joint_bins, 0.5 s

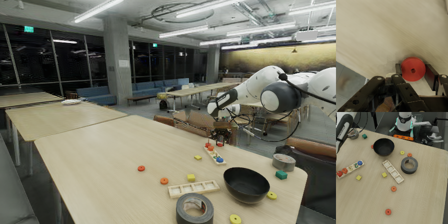R joints -20 53 -15 -71 15 124 19, 652 -387 14, 0 0 -100, 84 55 0, 36. Camera 189 554 508, 69 -68 -26, -71 -71 -1

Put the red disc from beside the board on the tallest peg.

129 116 128 125 124 119 123 62
